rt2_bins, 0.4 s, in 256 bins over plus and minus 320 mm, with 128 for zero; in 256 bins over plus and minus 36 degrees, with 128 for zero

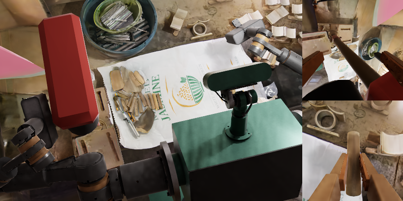R 599 -279 135, 56 7 -82, 29 -95 12, 13. L 258 499 496, 48 -5 -88, 88 4 48, 72. Camera -146 279 1524, 34 -8 -94, -23 -97 0

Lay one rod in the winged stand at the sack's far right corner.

0 152 78 127 153 116 101 223 128 128 128 128 128 128 0
